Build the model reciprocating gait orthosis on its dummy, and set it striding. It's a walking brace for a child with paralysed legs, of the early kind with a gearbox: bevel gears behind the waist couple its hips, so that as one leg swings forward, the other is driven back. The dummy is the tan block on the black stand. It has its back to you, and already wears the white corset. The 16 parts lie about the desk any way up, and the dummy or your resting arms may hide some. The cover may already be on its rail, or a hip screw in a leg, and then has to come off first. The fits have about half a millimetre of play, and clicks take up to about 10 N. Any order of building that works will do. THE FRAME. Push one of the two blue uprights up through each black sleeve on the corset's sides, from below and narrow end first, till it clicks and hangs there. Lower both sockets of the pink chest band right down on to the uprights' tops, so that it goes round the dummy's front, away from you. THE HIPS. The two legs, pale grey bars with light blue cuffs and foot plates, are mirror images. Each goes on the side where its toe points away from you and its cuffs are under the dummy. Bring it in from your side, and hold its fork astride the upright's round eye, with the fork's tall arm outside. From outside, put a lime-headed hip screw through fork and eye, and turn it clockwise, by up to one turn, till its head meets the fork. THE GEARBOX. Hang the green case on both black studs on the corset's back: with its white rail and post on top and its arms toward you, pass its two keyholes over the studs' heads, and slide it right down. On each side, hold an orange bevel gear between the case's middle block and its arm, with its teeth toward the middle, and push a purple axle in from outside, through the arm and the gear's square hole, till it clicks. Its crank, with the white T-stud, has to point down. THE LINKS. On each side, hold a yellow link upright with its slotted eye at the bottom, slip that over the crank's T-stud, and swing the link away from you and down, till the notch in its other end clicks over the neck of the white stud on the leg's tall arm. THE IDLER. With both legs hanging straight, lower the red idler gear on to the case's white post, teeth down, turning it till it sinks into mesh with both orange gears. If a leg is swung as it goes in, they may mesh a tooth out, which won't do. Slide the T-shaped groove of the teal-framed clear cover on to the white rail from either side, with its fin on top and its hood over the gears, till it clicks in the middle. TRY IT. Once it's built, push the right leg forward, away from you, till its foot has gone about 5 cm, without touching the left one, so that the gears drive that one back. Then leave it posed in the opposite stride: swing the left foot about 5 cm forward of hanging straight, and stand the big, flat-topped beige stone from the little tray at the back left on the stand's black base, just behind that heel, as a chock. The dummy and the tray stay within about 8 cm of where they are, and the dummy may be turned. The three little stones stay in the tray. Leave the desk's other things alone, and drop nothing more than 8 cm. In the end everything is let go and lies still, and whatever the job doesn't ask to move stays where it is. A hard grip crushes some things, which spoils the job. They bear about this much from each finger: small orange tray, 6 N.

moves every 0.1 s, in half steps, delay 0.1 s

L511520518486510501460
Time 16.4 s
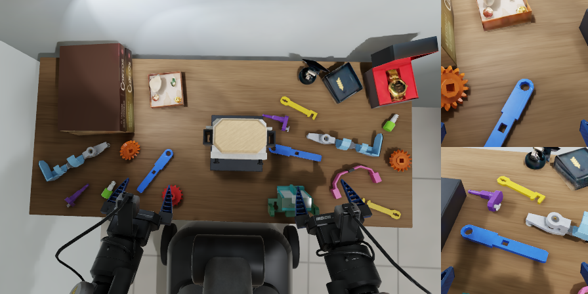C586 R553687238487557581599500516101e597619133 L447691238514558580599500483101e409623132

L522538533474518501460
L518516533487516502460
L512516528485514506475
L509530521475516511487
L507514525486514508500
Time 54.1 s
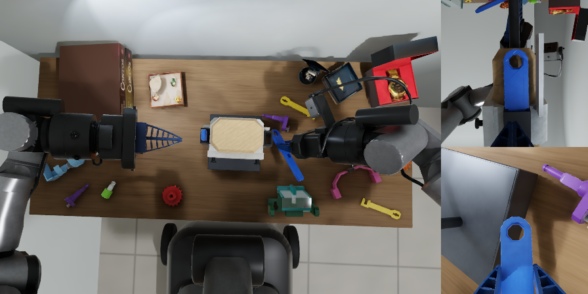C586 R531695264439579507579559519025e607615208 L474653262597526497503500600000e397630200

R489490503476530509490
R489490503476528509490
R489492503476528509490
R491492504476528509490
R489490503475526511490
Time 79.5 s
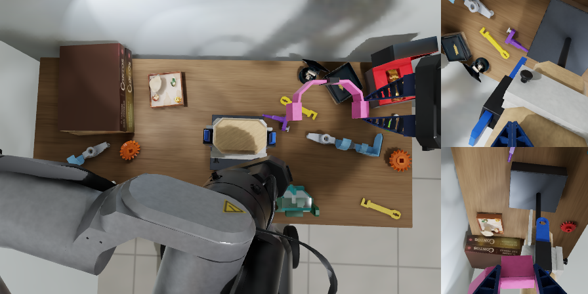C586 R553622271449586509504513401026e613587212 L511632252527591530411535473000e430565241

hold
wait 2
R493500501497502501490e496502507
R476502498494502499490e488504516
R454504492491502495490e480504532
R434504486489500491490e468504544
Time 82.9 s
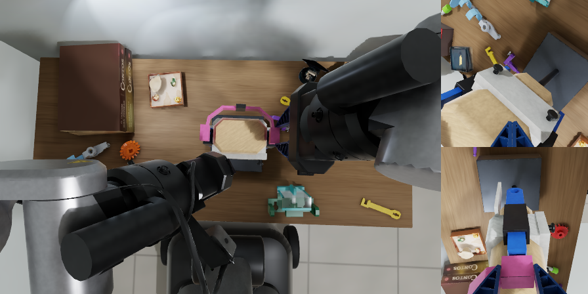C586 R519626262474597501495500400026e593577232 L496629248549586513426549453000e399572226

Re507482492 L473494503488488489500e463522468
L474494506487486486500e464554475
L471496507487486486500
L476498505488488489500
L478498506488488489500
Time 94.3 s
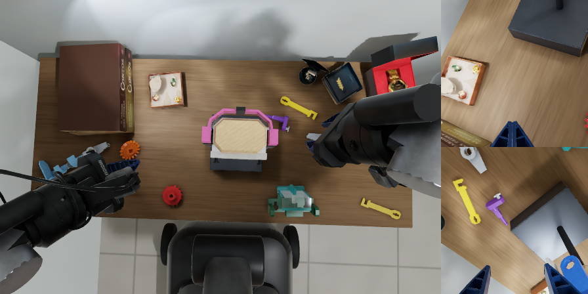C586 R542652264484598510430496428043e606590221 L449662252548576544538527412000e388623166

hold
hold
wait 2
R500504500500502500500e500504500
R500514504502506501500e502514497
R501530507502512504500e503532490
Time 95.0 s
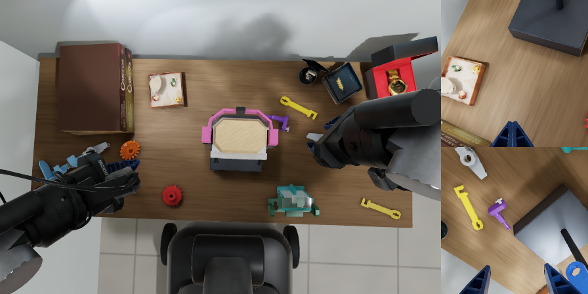C586 R543653265484598511428496430043e607593219 L449662252548576544538527412000e388623166

R499546506502518508500e505548482
R499560506503524511500e508560474
R502568504503530511500e506568465
R509572500503534511500e505574455
R517576498504538514500e506578441
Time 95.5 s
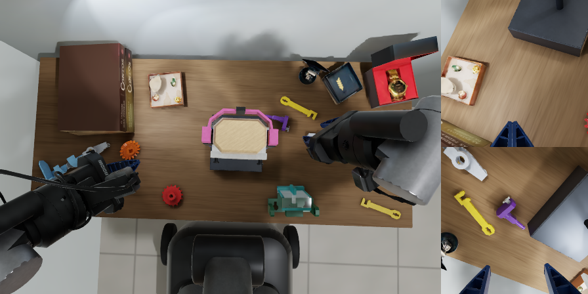C586 R544667268481596520414493449043e608607211 L449662252548576544538527412000e388623166

R529578493504544514500e506576428
R542576487503546511500e504570420
R550572480504548509500e501564413
R559568476503548506500e499554408
R569562468502546504500e498542407
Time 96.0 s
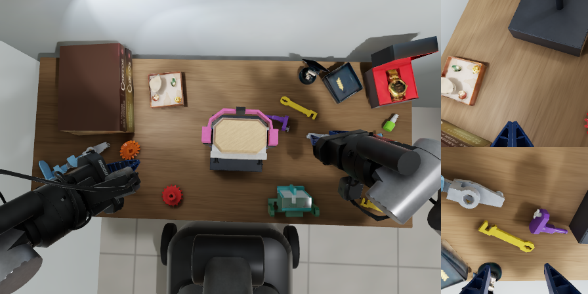C586 R556685267484593533401487489043e609622193 L449662252548576544538527412000e388623166

R573552465503544502500e496532410
R571544464502538501500e495522416
R562536464503532499500e494514430
R548524472503524499500e494508446
R527514481500514500500e494506469
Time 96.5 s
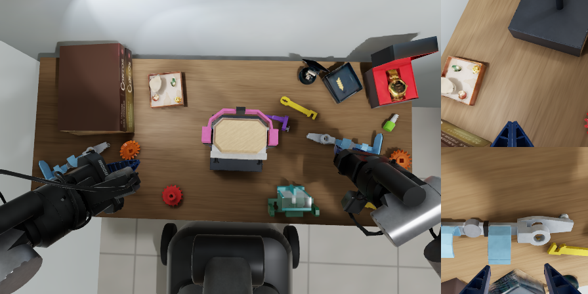C586 R573695259496592540403488519043e608628175 L449662252548576544538527412000e388623166

R511504493e497502489
hold
hold
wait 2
R500508504
R501514507
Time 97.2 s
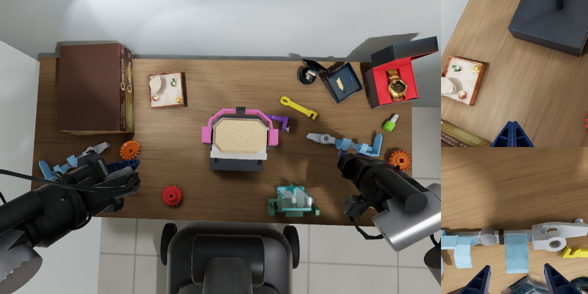C586 R574696259498592540403488522043e607630172 L449662252548576544538527412000e388623166

R499518506
R496514507e475526495
R497514505e473528494
R499510506
R502510504
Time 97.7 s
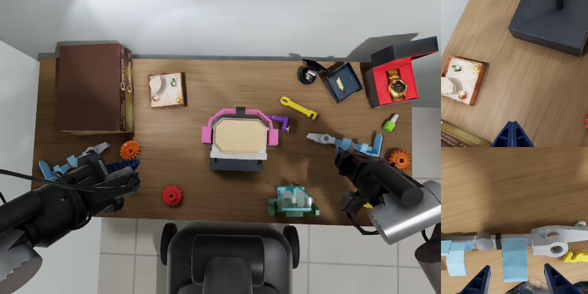C586 R574700260497592540403488522043e604633172 L449662252548576544538527412000e388623166

R500510504
R498510503
R498510503e485514498
R499510506e485514498
R500510504
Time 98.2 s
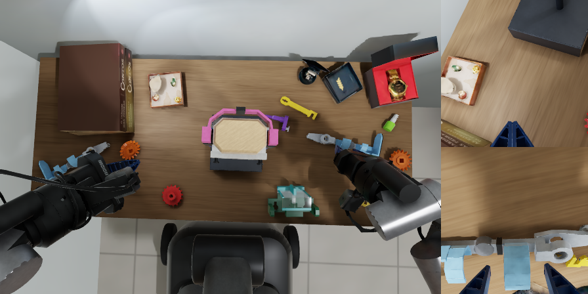C586 R574702261497592540403488522043e602635172 L449662252548576544538527412000e388623166

R500510504
R498506503
R498506503
R498508503
R498510503
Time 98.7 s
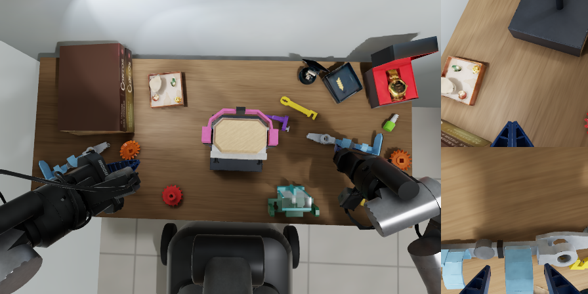C586 R574704262498592540403488523043e601636172 L449662252548576544538527412000e388623166

R498510503
R498508503
R497504501
hold
R497500501500498500466
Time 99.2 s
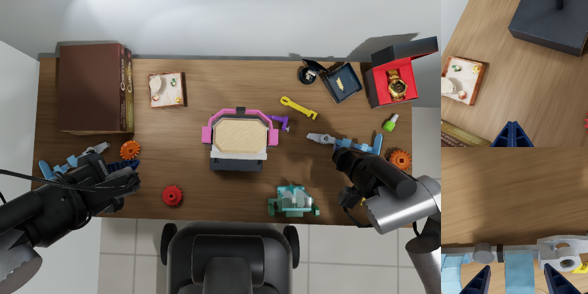C586 R574705262498592540403488523043e600637173 L449662252548576544538527412000e388623166

R497502501500498500466
R497502501500500500480
R500500500500500500488
R500500500500500500488
R500500500500500500488
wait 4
R500488500
R500476500
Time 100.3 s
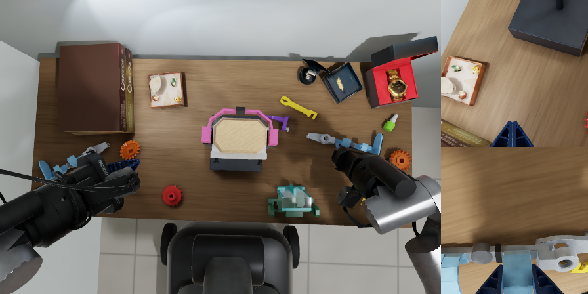C586 R574705262497592540403488522022e601636173 L449662252548576544538527412000e388623166

R501476503
R502476504
R501472503
R501466503
R500472504
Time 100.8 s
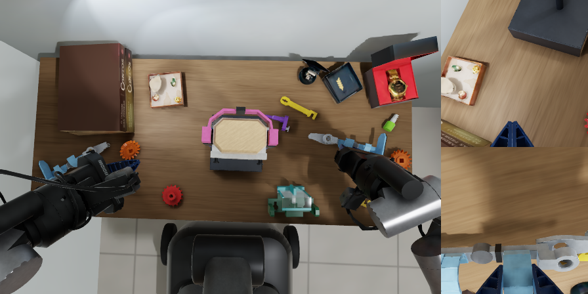C586 R574698262497592540403488522022e602635173 L449662252548576544538527412000e388623166

R502484505
R501494503
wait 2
R502496501
R502496501
hold
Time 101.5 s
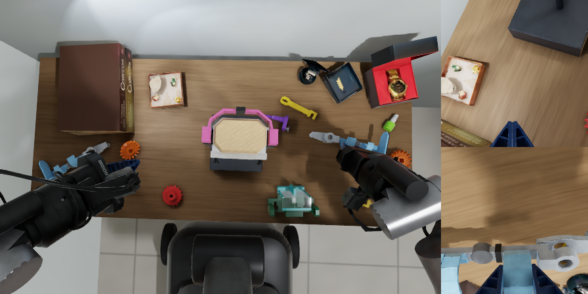C586 R574696263497591540403488522022e603634174 L449662252548576544538527412000e387622165

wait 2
L495506502498496499500e498496496
L479524500493484496500e495488484
L455552495487468495500e494474467
L431578484481458494500e491462451
L416596466478452494500e491452447
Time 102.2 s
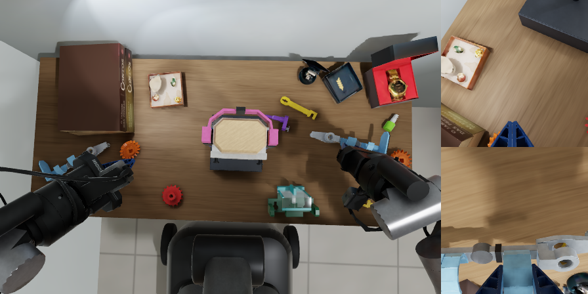C586 R574696263497591540403488522022e603634174 L441671251543577548557519420000e387617159

L403606447476448498500e492442445
L399606427476448498500e493436448
L403598411479454500500e497434452
L414584401481462501500e499436461
L431566403484470500500e500444472
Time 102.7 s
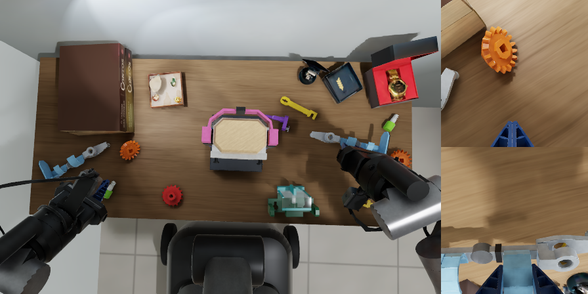C586 R574696263497591540403488522022e603634174 L417695234523584549587505450000e385604148

L447548419487478499500e499456481
L469528446491488500500e500474491
L487512479497496501500e499488497
L497504494
hold
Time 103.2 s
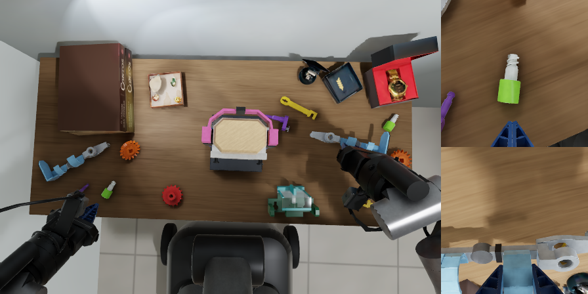C586 R574696263497591540403488522022e603634174 L410701223518587546591502459000e385597144

hold
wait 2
L499508506500504500539
L501518510501508498539
L501520514504510498528
L500522512504510498508
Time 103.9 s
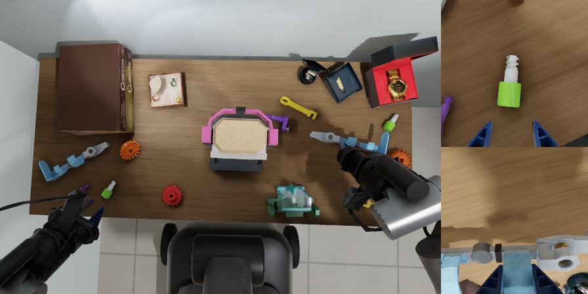C586 R574696263497591540403488522022e603634174 L410704224521586546589502455037e383597148

L500522512502510497500
L502522513502510497500
L502520513503508499500
L503518511503506499500
L505516512
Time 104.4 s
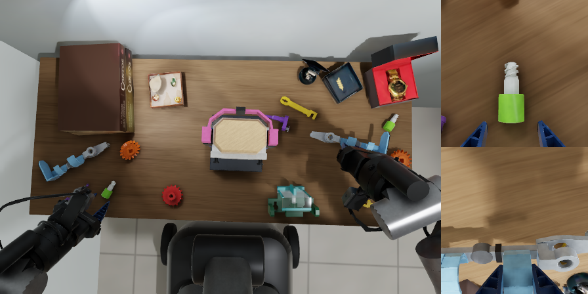C586 R574696263497591540403488522022e603634174 L410710227527584546586501448038e380598156

L501510507
L503506506
L504508505
L506510506
L504510505
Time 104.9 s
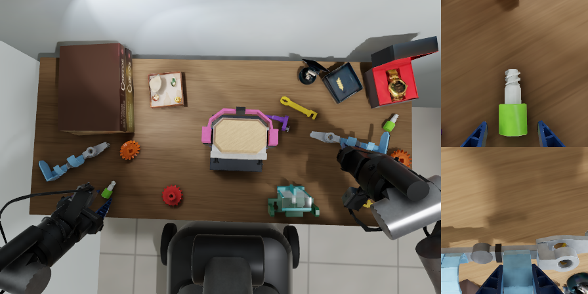C586 R574696263497591540403488522022e603634174 L411712229527584546585501448038e380600158

L503508506e500508509
L502508504
L502504504
hold
L502500501500500500470
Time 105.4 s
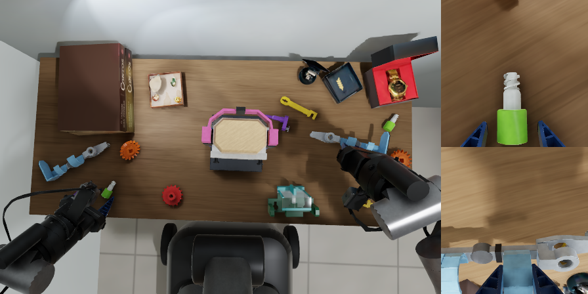C586 R574696263497591540403488522022e603634174 L411714229527584546585502448038e380602159

L500500500500500500470
L501498503501500498482
L501498503501500498488
L498500499500502500488
L500500500500502500488
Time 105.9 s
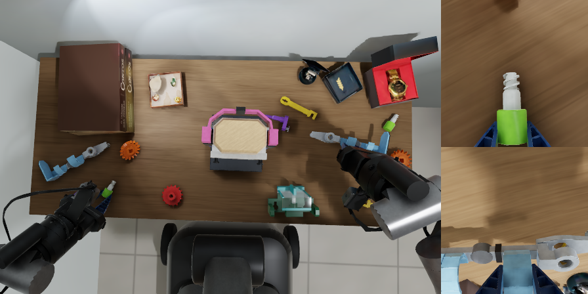C586 R574696263497591540403488522022e603634174 L412714229528584546585501448020e380602159

Le503504495
Le504506493
hold
hold
hold
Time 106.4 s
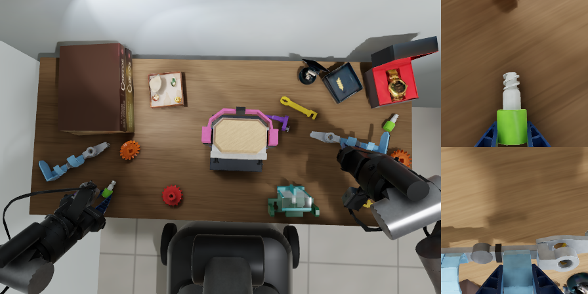C586 R574696263497591540403488522022e603634174 L412714229528584546585501447020e380602159

hold
hold
hold
hold
hold
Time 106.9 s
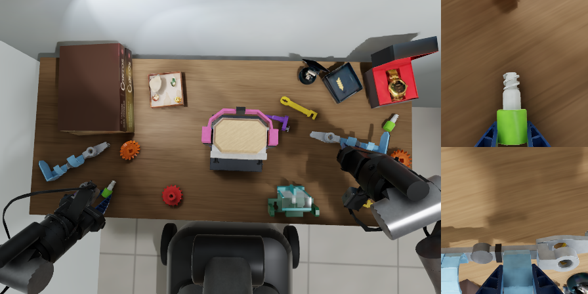C586 R574696263497591540403488522022e603634174 L412713230528584546585501447020e380601159

L501488498
L499474497
L500458500
L500452500
L500470500
